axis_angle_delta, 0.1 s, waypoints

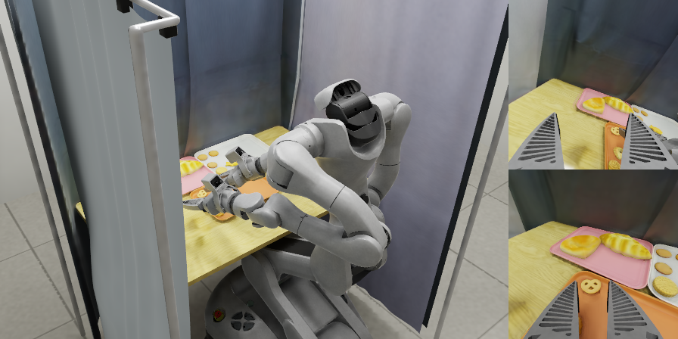R 496 107 60, 73 39 -57, 47 -88 0, 52. L 360 264 184, 94 1 -34, 12 -94 31, 119. Camera -851 1013 1235, 64 -53 -56, -64 -77 0

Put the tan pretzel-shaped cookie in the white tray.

right position: -0.3 0.1 -0.1; rotation: -0.43 -0.07 -0.90 0.5; gripper: 5.2
left gripper: 11.9
